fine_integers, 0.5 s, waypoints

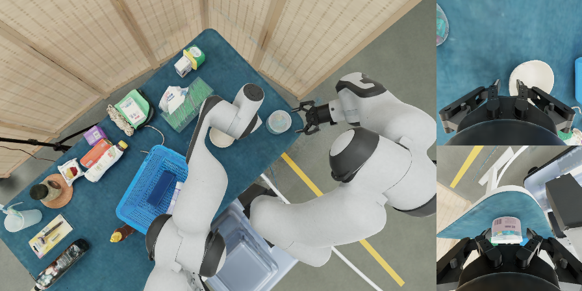R 236 -605 55, 38 67 -64, -86 52 3, 85. L 396 -367 50, -2 20 -98, -9 98 20, 40. Camera 288 -201 1016, 8 -6 -99, -62 -79 0
23600,-60526,5483,-11299,20419,5708,8487,39574,-36678,4971,1384,-31106,-3194,4009

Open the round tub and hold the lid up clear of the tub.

24293,-60571,4433,-11657,20104,5629,8500,38563,-39272,10855,3300,-30587,-2201,8007
